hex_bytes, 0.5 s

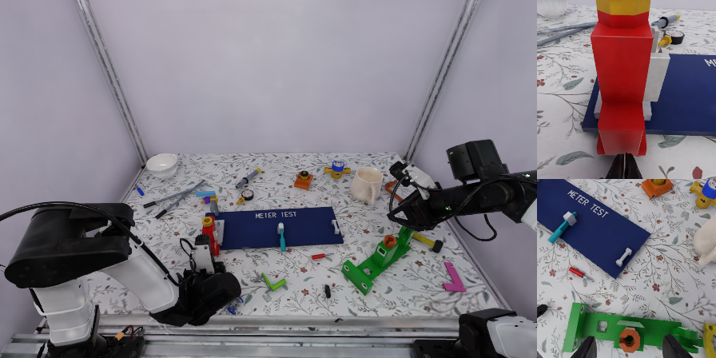R 301 454 418, -44 74 51, 76 0 66, 47. L -172 631 408, -5 34 94, 100 -2 6, 0. Camera 660, -1 64 77, 100 2 0

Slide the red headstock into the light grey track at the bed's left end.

8178007F780A8127FE77386880A9097EF8027F0FFF
